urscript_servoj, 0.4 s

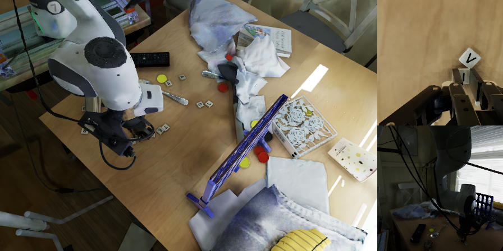R joints -37 35 32 -129 -44 155 -77, 512 -1 15, 0 0 -100, -95 -33 0, 17. Camera 844 -68 676, -37 28 -89, 58 81 2
servoj([-0.6423, 0.6125, 0.5499, -2.2590, -0.7739, 2.7023, -1.3495])
rq_move(207)

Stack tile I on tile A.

servoj([-0.6440, 0.6153, 0.5534, -2.2588, -0.7645, 2.6985, -1.3547])
rq_move(255)
